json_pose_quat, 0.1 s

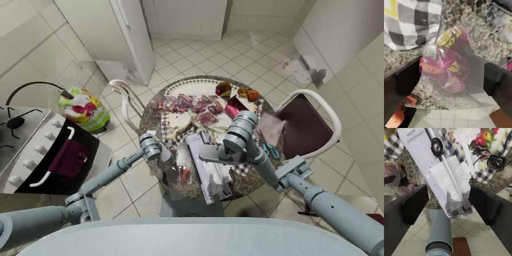R 337 -109 203, 14 -3 -99, -14 -99 1, 73. L 426 140 30, 12 -12 -98, -73 -68 -1, 81. Base. Head 0 60. Camera 173 -1 792, 50 0 -87, 0 -100 0
{"right": {"position": [0.337, -0.109, 0.203], "rotation": [0.008, 0.995, -0.072, 0.070], "gripper": 0.073}, "left": {"position": [0.426, 0.140, 0.030], "rotation": [0.032, 0.912, -0.400, 0.082], "gripper": 0.081}, "base": [0.000, 0.000, 0.000], "head": [0.000, 1.048]}

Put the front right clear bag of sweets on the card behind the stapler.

{"right": {"gripper": 0.072}, "left": {"position": [0.419, 0.144, 0.037], "rotation": [0.029, 0.913, -0.400, 0.072], "gripper": 0.080}, "head": [0.000, 1.045]}
